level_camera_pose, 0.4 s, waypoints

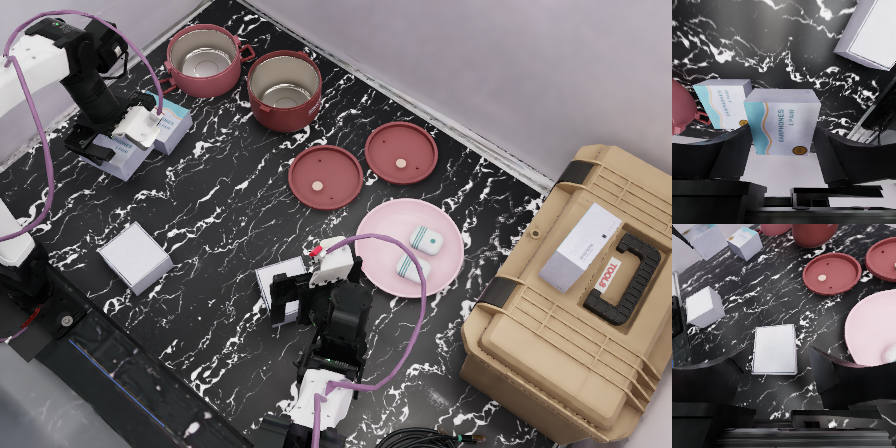R -27 1042 424, -37 36 86, 93 20 32, 92. L -369 1022 682, 26 95 -15, -47 -1 -88, 89. Camera 1131, 3 89 45, 100 -3 0
R493761356463536586593520532092 L408756421526595485453499412089

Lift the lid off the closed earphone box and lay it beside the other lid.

R492765354464536586593520531092 L408762420526595485453500412084
